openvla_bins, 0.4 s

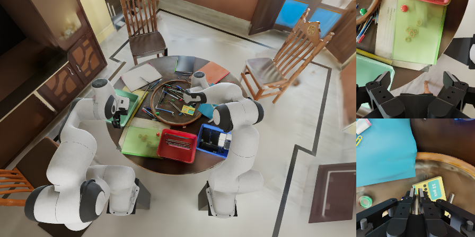R 125 -100 1409, 0 51 86, -60 69 -41, 6. L -333 12 1083, 2 51 86, -1 86 -51, 85. Camera 1257, 1 -50 -87

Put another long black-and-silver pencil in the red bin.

122 156 104 128 121 118 0 128 128 128 128 128 128 255
